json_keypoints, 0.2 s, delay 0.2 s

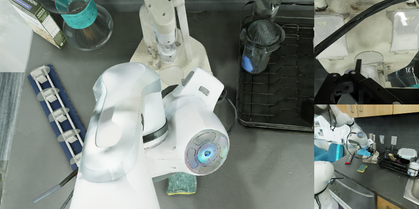R 617 59 114, 58 25 -78, -24 96 13, 82. Camera 323 -10 888, 31 11 -95, 3 -99 -10
{"arm": {"points": [547.6, 29.1, 206.9, 629.0, 9.7, 106.8, 605.0, 108.0, 120.4]}}

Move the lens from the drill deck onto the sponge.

{"arm": {"points": [574.8, 24.0, 192.4, 666.2, -2.5, 103.0, 637.4, 95.8, 103.2]}}
